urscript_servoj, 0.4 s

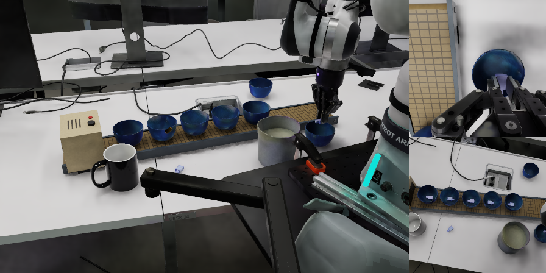R joints -11 40 -3 -136 31 176 -128, 425 -156 88, 0 -1 -100, -100 9 0, 16. Camera -384 528 667, 79 -30 -54, -36 -93 0
servoj([-0.1900, 0.6980, -0.0542, -2.3789, 0.5433, 3.0693, -2.2421])
rq_move(207)

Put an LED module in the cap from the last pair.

servoj([-0.2218, 0.7085, -0.0348, -2.3720, 0.5315, 3.0690, -2.2735])
rq_move(255)
